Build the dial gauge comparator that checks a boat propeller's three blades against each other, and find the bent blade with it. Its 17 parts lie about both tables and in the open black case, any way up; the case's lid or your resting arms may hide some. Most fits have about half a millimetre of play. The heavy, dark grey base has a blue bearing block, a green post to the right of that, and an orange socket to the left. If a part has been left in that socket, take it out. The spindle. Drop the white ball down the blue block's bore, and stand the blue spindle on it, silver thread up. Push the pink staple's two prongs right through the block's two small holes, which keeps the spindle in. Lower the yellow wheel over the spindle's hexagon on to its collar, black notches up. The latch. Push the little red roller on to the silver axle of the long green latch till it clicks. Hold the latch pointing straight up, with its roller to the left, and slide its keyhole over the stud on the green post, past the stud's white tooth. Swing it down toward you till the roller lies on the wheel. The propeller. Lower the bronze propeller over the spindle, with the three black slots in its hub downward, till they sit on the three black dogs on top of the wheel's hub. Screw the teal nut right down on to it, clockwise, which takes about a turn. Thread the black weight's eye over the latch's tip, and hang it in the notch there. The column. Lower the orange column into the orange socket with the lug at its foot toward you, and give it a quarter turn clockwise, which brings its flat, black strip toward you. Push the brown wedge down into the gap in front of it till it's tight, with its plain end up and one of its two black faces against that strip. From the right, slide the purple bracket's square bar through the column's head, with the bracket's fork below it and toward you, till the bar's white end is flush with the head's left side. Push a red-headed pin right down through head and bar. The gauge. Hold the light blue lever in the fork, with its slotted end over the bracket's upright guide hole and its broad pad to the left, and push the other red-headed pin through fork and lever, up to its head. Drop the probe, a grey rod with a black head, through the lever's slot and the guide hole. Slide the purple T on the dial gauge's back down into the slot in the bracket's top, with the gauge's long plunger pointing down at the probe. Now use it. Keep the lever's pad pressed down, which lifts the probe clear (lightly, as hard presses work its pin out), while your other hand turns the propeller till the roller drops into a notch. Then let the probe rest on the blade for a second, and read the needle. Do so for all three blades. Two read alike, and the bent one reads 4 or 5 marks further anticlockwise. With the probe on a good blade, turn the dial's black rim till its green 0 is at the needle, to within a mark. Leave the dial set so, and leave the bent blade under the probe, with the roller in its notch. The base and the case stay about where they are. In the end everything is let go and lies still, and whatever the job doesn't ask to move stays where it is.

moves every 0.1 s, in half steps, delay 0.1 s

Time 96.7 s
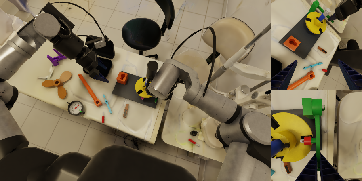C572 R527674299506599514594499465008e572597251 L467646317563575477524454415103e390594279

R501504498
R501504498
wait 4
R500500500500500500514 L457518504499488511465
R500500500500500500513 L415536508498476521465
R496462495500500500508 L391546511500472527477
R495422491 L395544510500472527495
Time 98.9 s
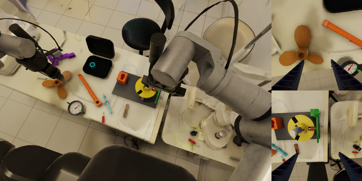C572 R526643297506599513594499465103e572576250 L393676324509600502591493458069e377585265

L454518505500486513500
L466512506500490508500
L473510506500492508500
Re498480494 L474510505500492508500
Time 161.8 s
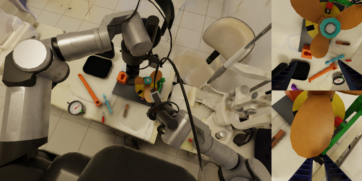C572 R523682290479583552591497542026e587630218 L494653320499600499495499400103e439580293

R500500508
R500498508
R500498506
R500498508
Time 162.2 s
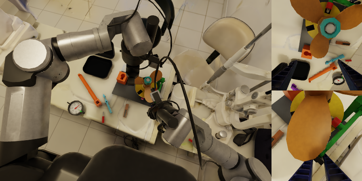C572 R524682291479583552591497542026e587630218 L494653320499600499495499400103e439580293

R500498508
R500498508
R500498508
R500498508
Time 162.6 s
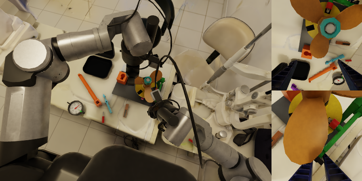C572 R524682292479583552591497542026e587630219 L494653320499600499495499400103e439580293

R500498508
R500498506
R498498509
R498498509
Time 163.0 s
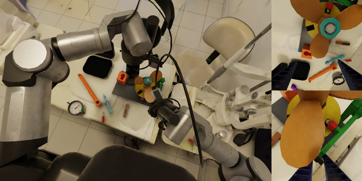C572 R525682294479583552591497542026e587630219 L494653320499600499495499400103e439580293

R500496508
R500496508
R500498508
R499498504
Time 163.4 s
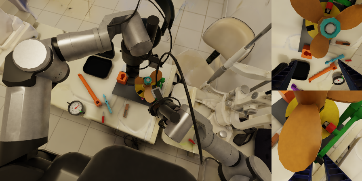C572 R525682295479583552591497542026e587629220 L494653320499600499495499400103e439580293

hold
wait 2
R498504501
R498508501
R500508500
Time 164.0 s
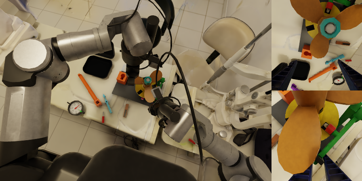C572 R525682295478583552591497542026e587629220 L494653320499600499495499400103e439580293

R500506500
hold
hold
hold
R499502498498500501514 L482476497507482496460
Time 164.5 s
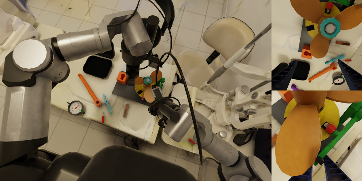C572 R525683296478583552591497542026e587630220 L494653320499600499495499400103e438579293

R499502498498500501513 L463452494516464491460
R506480486500500500511 L456446492520460490460
R511458474 L459456489519460492478
R511456474 L458470491519460492490
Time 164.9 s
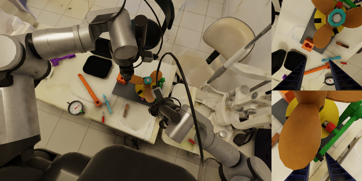C572 R525680294478583552591497542038e588629219 L487645319504599510521509403055e427574292

R508464479 L458478491518460491500
R508472483500500500540 L457488489518460491500
R506476486500500500540 L458494491519460492500
R504486493500500500540 L455502490517460493500
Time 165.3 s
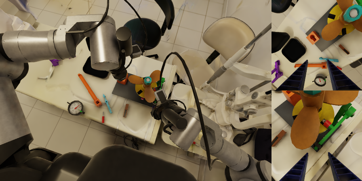C572 R527674289478583552591497542060e591626218 L478641318505597524551518416050e415569288

R502494499500500500533 L455504490516460491500e457506488
R500500500498500501521 L455510490518460491500e461512488
R500500500498500501509 L453518489517458493500
L453524489517458493500
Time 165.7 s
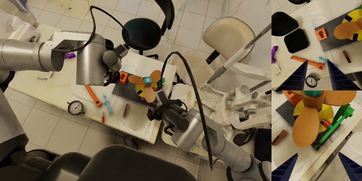C572 R527673289478583552591498542102e592625218 L470642317502593538576523439050e407570285

L453528489517460493500
L452532487517460493500
L450534487517458493500
L450542487515458494500
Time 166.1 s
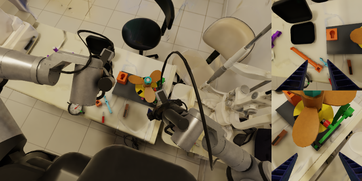C572 R527673289478583551591498542103e592625218 L461647315494587549592524470050e403572284

L450546487515458494500
L452552487517460493500
L454556486517460493500
L454564484515458494500
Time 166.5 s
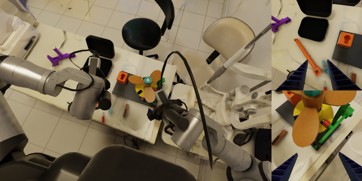C572 R527673289478583551591498542103e592625218 L451656314483581557598519503050e403577286

L452568485514458492500
L452578485514458492500
L452586485515458494500
L457586488511464495500
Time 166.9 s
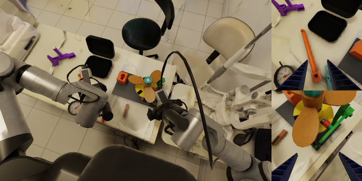C572 R527673289478583551591498542103e592625218 L442670312470575559593509536050e406588288

L461582488509468495500
L471562492510476497500e520536505
L477548492506482498500e520524505
L485532498506488498500
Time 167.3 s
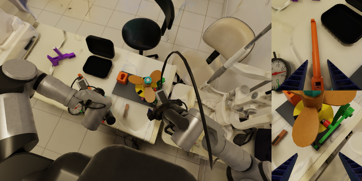C572 R527673289478583551591498542103e592625218 L435685310461572557584503555050e409599289

L489528497504490499500
L493516496
L498506499
hold
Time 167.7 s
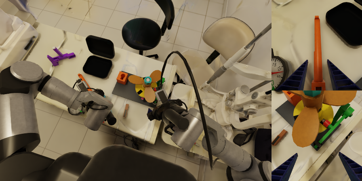C572 R527673289478583551591498542103e592625218 L434689310458571556581501559050e410602289

hold
L489518514501500498500
L481536526501498496500
L472536527
L480528523
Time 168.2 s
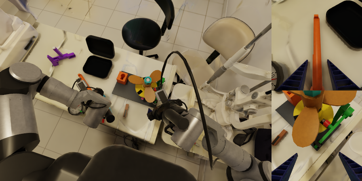C572 R527673289478583551591498542103e592625218 L432693313459572556580499559050e409602289

L484522517
L486518515e483514490
L490510509502500499460e485512490
L494504502501500498460
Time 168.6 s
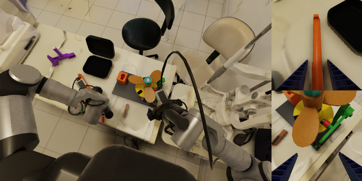C572 R527673289478583551591498542103e592625218 L429697316459572556580499559043e407604287

L500500500500500500464
L499500498500500500477
L499502498500500500477
L499500498500500500477
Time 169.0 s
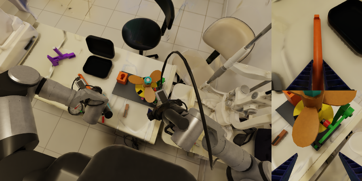C572 R527673289478583551591498542103e592625218 L429697317460572557580499559024e406604287

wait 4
L501466502
L503432503501498498490
L527428521507494488490
L546448528508490479490
L565456537513482467490
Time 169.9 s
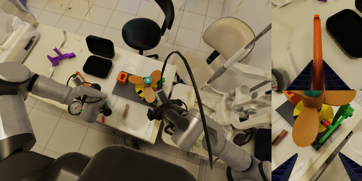C572 R527673289478583551591498542103e592625218 L431688317461573556578494562024e404599287

L575454543515478460490
L577454542515476460490
L569456538514474461490
L570458532513476459490
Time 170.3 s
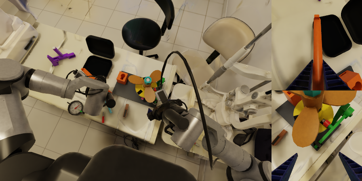C572 R527673289478583551591498542103e592625218 L445680324472577557561469573024e404595288

L567458530511476459490
L562458528509474460490
L560458526511472459490
L557458523509472460490
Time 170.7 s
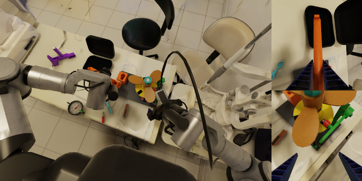C572 R527673289478583551591498542103e592625218 L457673329484580558534449579024e405594288

L554460522507474460490
L550460521505472461490e499514498
L545462518505472461490e499518498
L542462515503470462490
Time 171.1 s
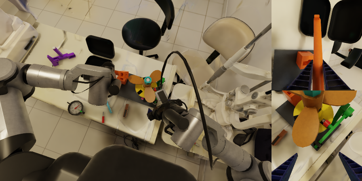C572 R527673289478583551591498542103e592625218 L467665333494580559501441580024e405595288

L540462515503472462490
L538460516503472460490
L533462513503470462490
L529462513503470462490
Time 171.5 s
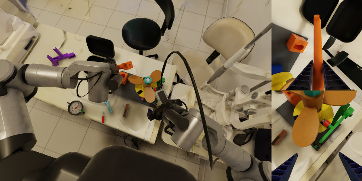C572 R527673289478583551591498542103e592625218 L475658335503580560467444576024e405597288

L526464511501472462490e496520495
L522464510500472463490e494524493
L520464511499470461490
L517466510499470461490
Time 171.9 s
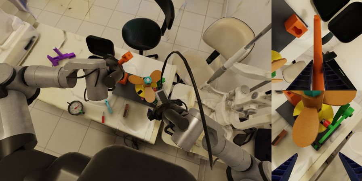C572 R527673289478583551591498542103e592625218 L479652337511578562437458565024e404600287

L516466506500470463490
L511470501500470463490
L506472500500470463490e500554487
L501476498498472465490e503568482
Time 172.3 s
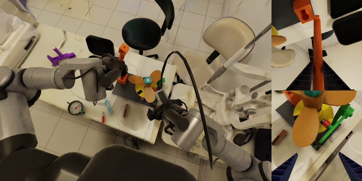C572 R527673289478583551591498542103e592625218 L481646338518575564415479548024e403604285

L500480494496472466490
L499492498499480475490
L502504499499488484490e507552481
L502520499500494492490e512562478
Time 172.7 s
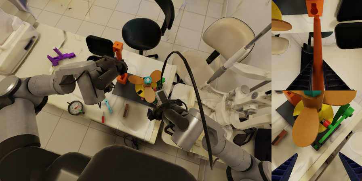C572 R527673289478583551591498542103e592625218 L480644337521572566406497533024e403614282

L502528499
L500530500
L502526501e511550474
L502514501e513544480
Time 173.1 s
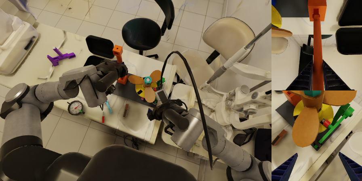C572 R527673289478583551591498542103e592625218 L480650337522572566405499532024e404622279

L501504502
L499494504
L501494504
L501494504
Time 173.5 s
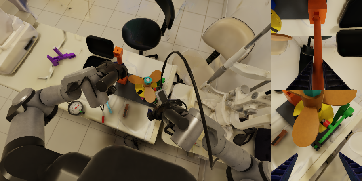C572 R527673289478583551591498542103e592625218 L480652336521572566405500531024e405627277

L501494504
L503494503
L502496501
hold
hold
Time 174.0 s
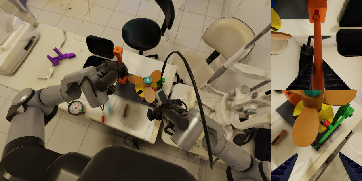C572 R527673289478583551591498542103e592625218 L480651337522572566405500531024e405627277

hold
L502500499500504500490
L499502498500506500490
L498506499e507530481
L498508499e517540478
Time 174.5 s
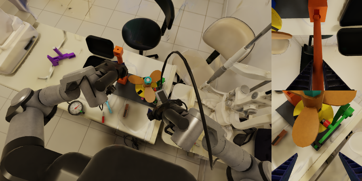C572 R527673289478583551591498542103e592625218 L481651337523571566406499534024e405627276

L499512498
L498510499
L499510498
L501510498e512526484
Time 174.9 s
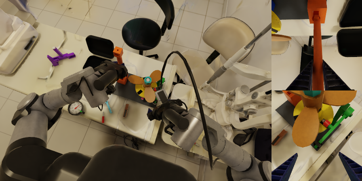C572 R527673289478583551591498542103e592625218 L481652337523571566406500533024e407632273

L500510500e515528481
L499510498
L498508501
L499510498
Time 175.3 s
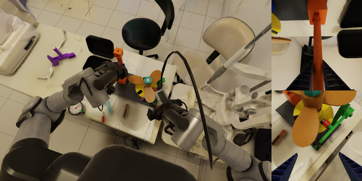C572 R527673289478583551591498542103e592625218 L481654337523571566406500534024e409636271

L499512498
L499512498e507516488
L500508500e509516489
L498504501
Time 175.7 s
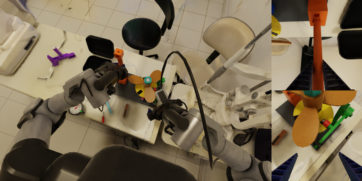C572 R527673289478583551591498542103e592625218 L481655337524571566406500534024e409637270

hold
hold
L499510498
L499516498
L499520498
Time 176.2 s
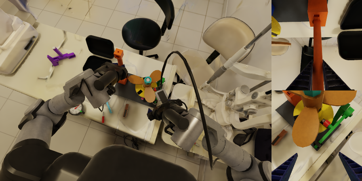C572 R527673289478583551591498542103e592625218 L481656337524571566406500534024e409638269

L500520500
L500520500
L500520500e505518482
L499520498e506520479
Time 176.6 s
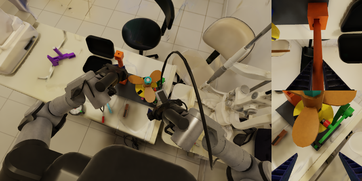C572 R527673289478583551591498542103e592625218 L481659337524571566406500534024e409640267

L498520499
L500520500
L500520500
L499520498
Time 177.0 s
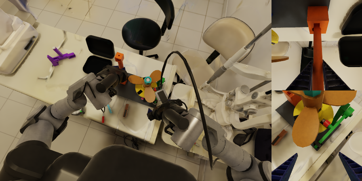C572 R527673289478583551591498542103e592625218 L481663337524571566406500534024e409642264

L499520498
L499514498e504512486
L500506500e505510490
hold
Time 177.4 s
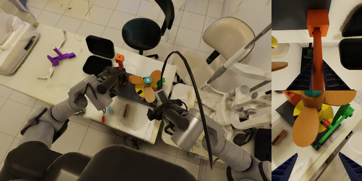C572 R527673289478583551591498542103e592625218 L481665337524571566406500534024e409644262

hold
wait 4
L499502498502512499490
L499502498502526499490
L499502498502532499490
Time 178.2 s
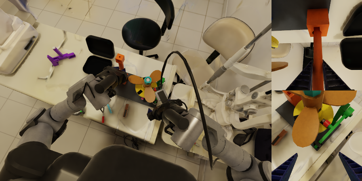C572 R527673289478583551591498542103e592625218 L481665337528571565408500540024e407643262

L499502498500532500490
L498502499500530500490
L498502499500530500490e467480495
L498502499500530500490e472480498
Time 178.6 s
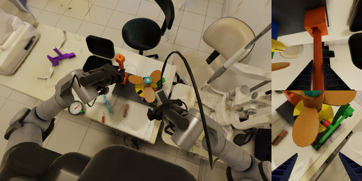C572 R527673289478583551591498542103e592625218 L482665336543570557420499561024e397637261

L498502499498530501490
L498502499498530501490
L496502501500530500490
L496502501500530500490
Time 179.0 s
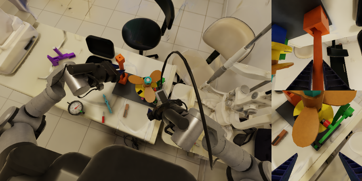C572 R527673289478583551591498542103e592625218 L482665336555570545437500578024e392632262

L498502501500530500490
L498502501501530502490
L499502502499530502490
L497502503498530501490e517496522
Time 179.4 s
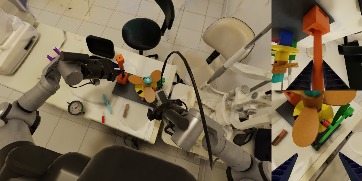C572 R527673289478583551591498542103e592625218 L482665335564570531457499590024e390627265

L497502503500530500490e521500523
L497502503500530500490
L499502502499530502490
L499502502499530502490
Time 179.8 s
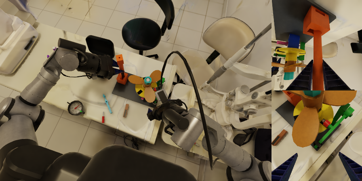C572 R527673289478583551591498542103e592625218 L482665335570570515479500598024e394626270

L499502502500530500490
L499502502500530500490
L499502502501530502490
L499502502501530502490
